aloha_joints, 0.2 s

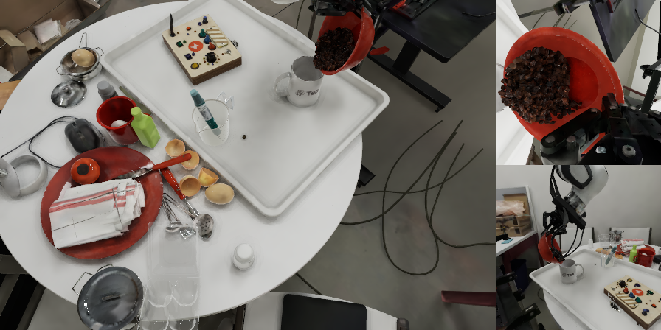R joints 12 20 -12 -126 33 102 -71, 372 124 249, -58 48 -66, -52 40 75, 4. Camera 920 393 684, -31 -34 -89, -75 66 0
[0.214, 0.352, -0.206, -2.204, 0.568, 1.779, -1.244, 0.04]

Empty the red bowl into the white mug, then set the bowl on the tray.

[0.188, 0.415, -0.205, -2.138, 0.580, 1.727, -1.270, 0.00]
